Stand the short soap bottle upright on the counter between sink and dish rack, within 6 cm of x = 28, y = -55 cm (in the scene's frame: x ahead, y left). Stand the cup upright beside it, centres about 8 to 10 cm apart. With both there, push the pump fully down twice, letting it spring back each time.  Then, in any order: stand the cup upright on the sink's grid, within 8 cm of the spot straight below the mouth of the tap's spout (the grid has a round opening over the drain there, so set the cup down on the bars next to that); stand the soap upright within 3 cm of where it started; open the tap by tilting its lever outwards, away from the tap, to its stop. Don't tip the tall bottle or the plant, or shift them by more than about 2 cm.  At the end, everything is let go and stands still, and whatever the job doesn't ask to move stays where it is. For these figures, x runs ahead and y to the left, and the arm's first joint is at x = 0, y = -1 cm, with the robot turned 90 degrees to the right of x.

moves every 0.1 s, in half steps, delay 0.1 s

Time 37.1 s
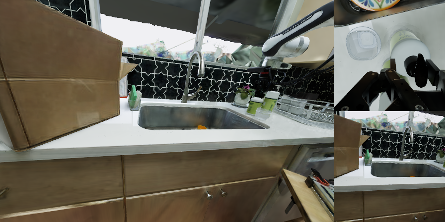C519 R659520426500600500506500600048e649434307

R500500506
R502496504
R502494504
R502496504
R502498502
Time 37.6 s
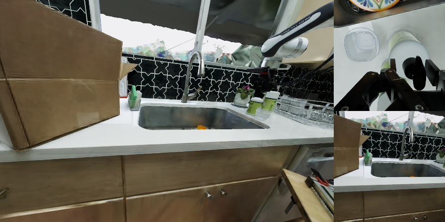C519 R658520427500600501506499600048e648434308

hold
hold
hold
hold
hold
R500498496498500500460
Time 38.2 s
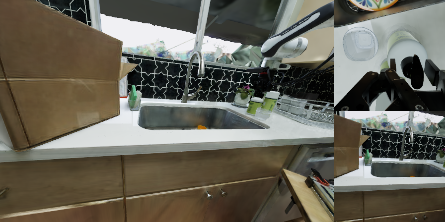C519 R659520427500600501506499600048e648435308

R500500498498500500460
R500500498498500500460
R500500498498500500465
R500500498500500500473
R500500498500500500474
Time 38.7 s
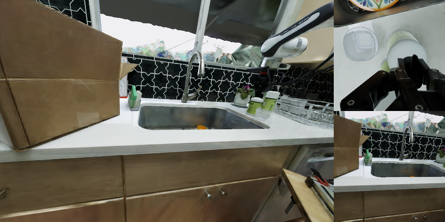C519 R659520427500600500506500600026e648435309

R500500498500500500474
R498478514
R496458528
R490456566
R488460598
R486474622
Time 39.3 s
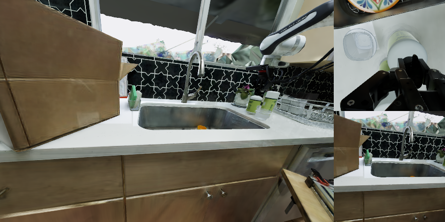C519 R657517431499600499507501600026e647437312

R488488634
R490496632
R492498628500496496490
R496500606502496496490
R498504588502496496490
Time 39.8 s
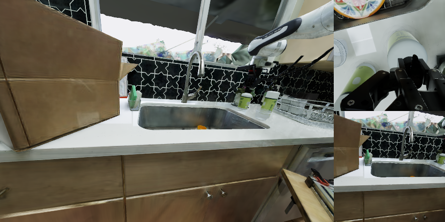C519 R654517449498600498507502600026e645450330

R502504564504496496490
R502502546504496496490
R502498530506496496490
R502498522506498498490
R502500516
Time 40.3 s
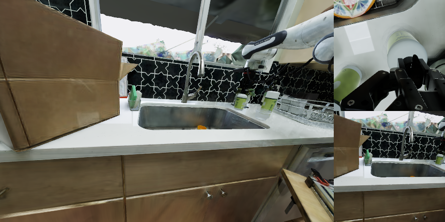C519 R654520458499600498506502600026e646461340

R504502514
R504502514
R502502514
R504502514
R504502514
R502502514
R502502514
R502502510
R502502506
hold
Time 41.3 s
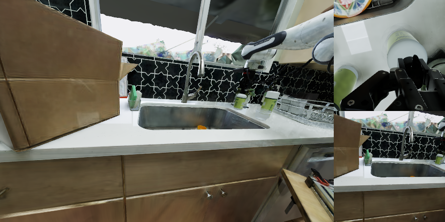C519 R654520459500600500506500600026e646461340

hold
hold
R502502500500500498540
R502500500500500498540
R502500500500500498540
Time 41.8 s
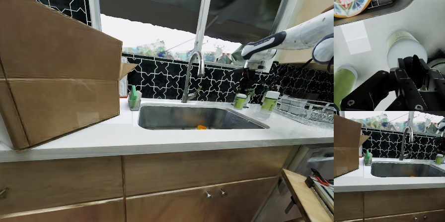C519 R654521460500600500506500600030e646461340

R500498496498500500540
R500460492498500500540
R498426492498500500534
R496400464498484500525
R494390438498470500515
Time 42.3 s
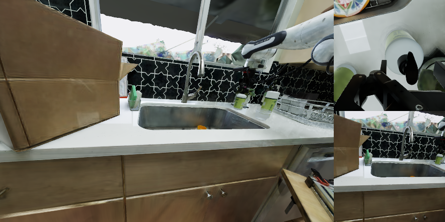C519 R654517460500600501505499600077e646461339

R490420400496452500506
R488450368494440498500
R486484346492432498500
R484510338494426500500
R486532336494424502500
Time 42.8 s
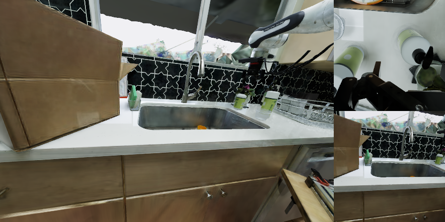C519 R653504449502600502472499596088e645449328

R490548338496422502500
R492562344496420502500
R494572350498420502500
R498584360498420502500
R502590368500420502500
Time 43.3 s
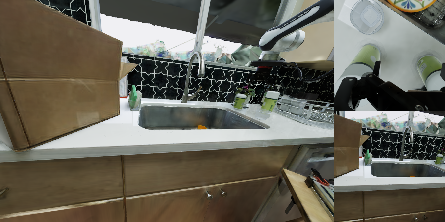C519 R654514428501600500431501572088e649435308

R504592376500422502500
R504590382500424500500
R500574398500434500500
R498558412502444500500
R494532436502464500500
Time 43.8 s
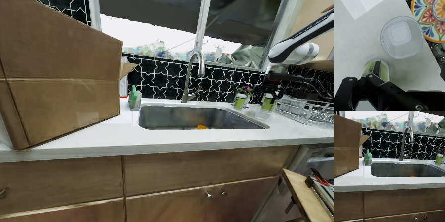C519 R657531412500600499406500535088e653430297

R492512454502478498500
R490498468502488498500
R490494476502492498500
R490494478502494498500
R492496480500494498500
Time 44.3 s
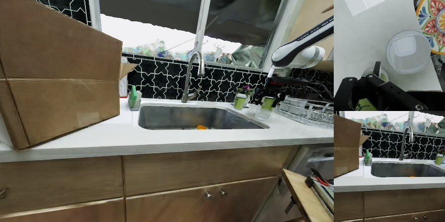C519 R657534407499600500403500525088e655429294

R492496482
R494496488
R498498492
hold
hold
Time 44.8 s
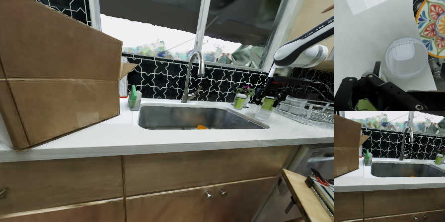C519 R656534405500600500403500522088e656429291

hold
R502502504
R502500504
R502500504
R502500504
R502500504
R502500504
R502500504
R502500504
R502500504
R502500504
R502502504
R502502504
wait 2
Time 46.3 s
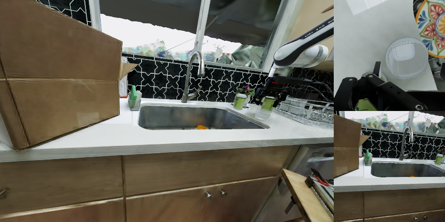C519 R656534405500600500403500523088e656429291

hold
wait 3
R498520498
R500542498500498500500
R500558500
R498568498502496502500
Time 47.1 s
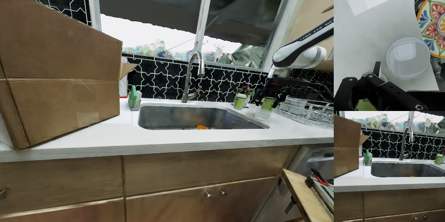C519 R656536405501600499403501523088e655429292

R498558498
R496546496502496504500
R494526496502496504500
R494512496502496506500
R492506496502496506500
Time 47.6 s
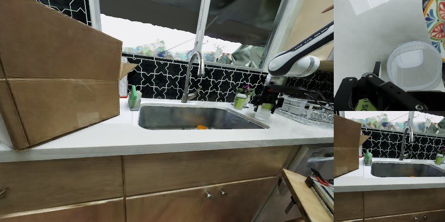C519 R657545406503600499403503523088e653430297

R492504494502496506500
R494504494502496506500
R494504494502496506500
R494502494
R496502494
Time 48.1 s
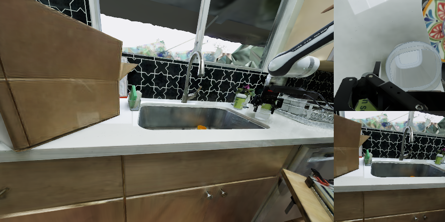C519 R657545406501600499402501522088e653430297

R498498496
R498496496
R498496496
R500496496
R500496498
